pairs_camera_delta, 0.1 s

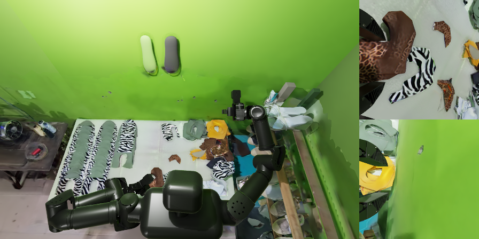R 324 -54 1265, -4 -5 100, 100 -4 4, 52. L -157 432 1255, 53 14 84, 51 73 -45, 77. Camera 1328, 1 -52 -85

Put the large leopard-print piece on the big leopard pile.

R: position x=+0 y=+0 z=+0 grip=+1 | L: position x=+0 y=-3 z=+0 rotation rx=+0.4 ry=+0.0 rz=-0.1 grip=-6
